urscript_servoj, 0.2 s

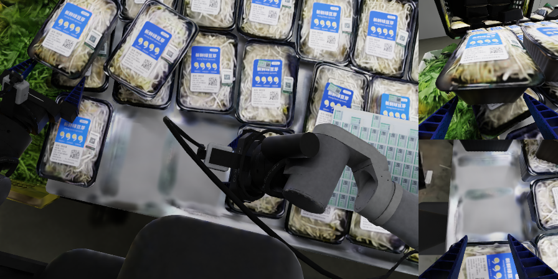R joints -46 -49 53 -123 -66 68 -110, 271 -14 123, -1 54 -84, 100 3 1, 66. L joints 11 63 -28 -94 59 -25 96, 397 356 98, 93 -27 -26, -28 -96 0, 103. Camera 143 -12 1122, 17 4 -98, 21 -98 0
servoj([-0.8091, -0.8619, 0.9194, -2.1402, -1.1603, 1.1923, -1.9180]) # right
rq_move(93) # right
servoj([0.1914, 1.1038, -0.4937, -1.6484, 1.0247, -0.4365, 1.6763]) # left
rq_move(2) # left

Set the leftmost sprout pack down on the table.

servoj([0.1543, 1.0871, -0.4955, -1.6325, 1.0292, -0.4092, 1.6794]) # left
rq_move(0) # left
